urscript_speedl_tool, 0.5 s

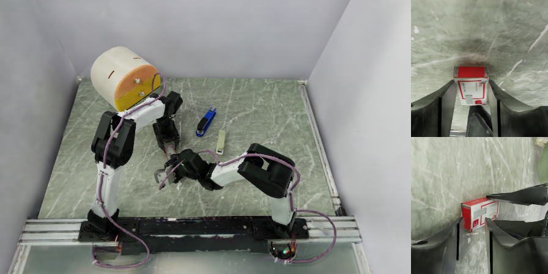R -98 918 451, -74 52 43, -21 -78 59, 26. L -117 928 514, -1 100 -1, 95 1 32, 37. Camera 948, 3 85 52, 100 -4 0

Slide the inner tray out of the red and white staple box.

speedl(in_tool([-0.010, 0.002, 0.007, 0.00, -0.01, 0.01]), a=5) # right
rq_move(179) # right
speedl(in_tool([0.000, 0.001, 0.006, 0.00, 0.00, 0.00]), a=5) # left
rq_move(153) # left
